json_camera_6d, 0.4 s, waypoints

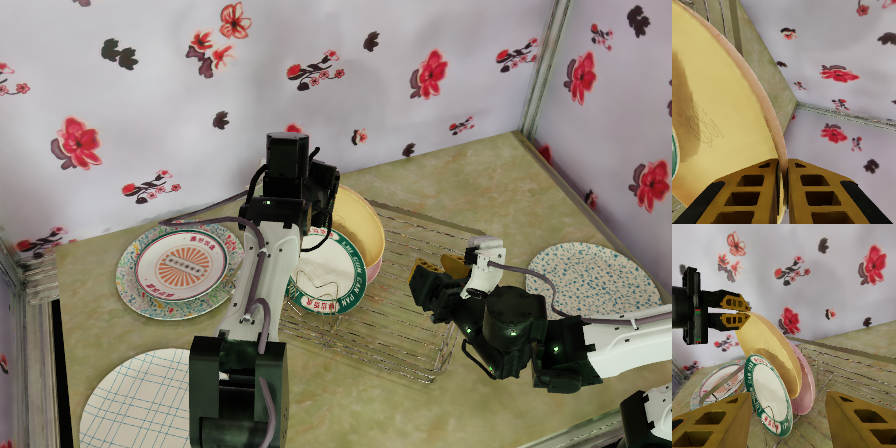R 140 57 895, -43 -62 66, 87 -8 49, 43. L -9 -64 993, 35 -24 91, 19 -93 -32, 4. Camera 964, 0 -68 -73
{"right": {"position": [0.140, 0.057, 0.895], "rotation": [0.257, -0.780, -0.571, 0.867, -0.075, 0.493], "gripper": 0.043}, "left": {"position": [-0.009, -0.064, 0.993], "rotation": [-0.919, -0.282, 0.277, 0.190, -0.929, -0.317], "gripper": 0.004}}

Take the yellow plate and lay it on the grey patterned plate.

{"right": {"position": [0.150, 0.066, 0.891], "rotation": [0.239, -0.726, -0.645, 0.899, -0.086, 0.430], "gripper": 0.042}, "left": {"position": [-0.022, -0.106, 0.924], "rotation": [-0.922, -0.283, 0.264, 0.136, -0.875, -0.464], "gripper": 0.000}}
